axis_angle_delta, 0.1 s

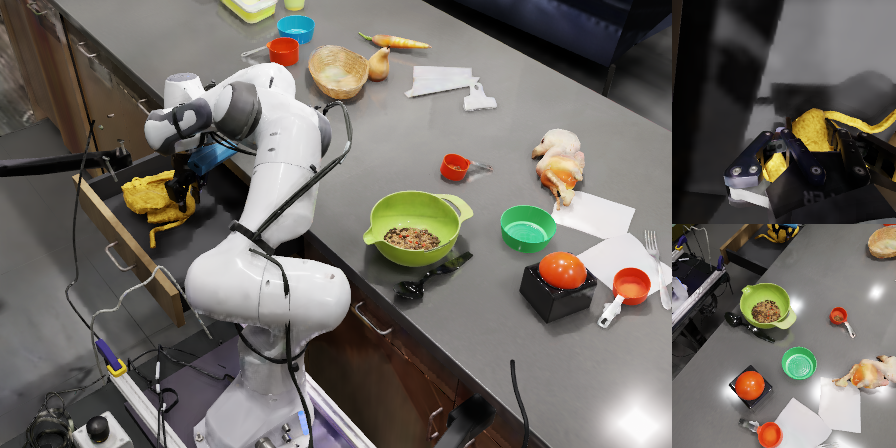R 208 651 -98, -13 -6 -99, -95 -29 14, 47. Camera -421 -673 1138, 47 56 -68, 77 -64 0

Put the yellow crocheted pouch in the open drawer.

position: 0.6 0.6 0.0; rotation: 0.94 -0.29 -0.19 0.8; gripper: 0.7
